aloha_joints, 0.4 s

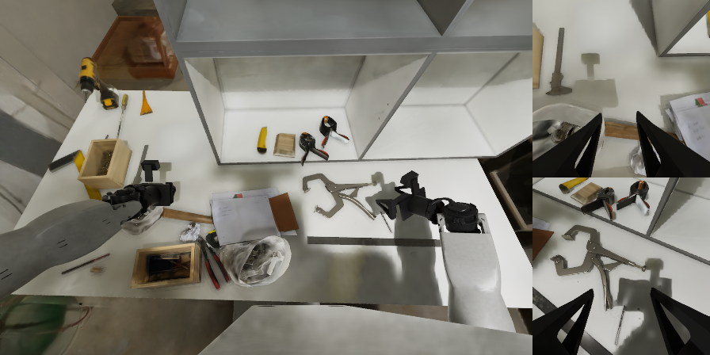R joints 21 -17 -18 111 13 -37 53, 448 -356 114, 61 35 -71, 50 -87 0, 85. L joints 10 79 -49 -113 92 17 -32, 468 398 124, 57 -2 -82, -1 -100 2, 50. Torso joints -66. Base. Head 0 62. Camera 159 60 797, 47 0 -88, 0 -100 0
[0.168, 1.379, -0.848, -1.973, 1.610, 0.302, -0.551, 0.55, 0.364, -0.301, -0.312, 1.931, 0.231, -0.645, 0.925, 0.95, -0.066, 0.000, 0.000, 0.000, -0.001, 1.084]

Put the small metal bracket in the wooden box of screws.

[0.138, 1.462, -0.848, -1.923, 1.674, 0.238, -0.488, 0.56, 0.364, -0.301, -0.312, 1.931, 0.231, -0.645, 0.925, 0.96, -0.066, 0.000, 0.000, 0.000, 0.000, 1.084]
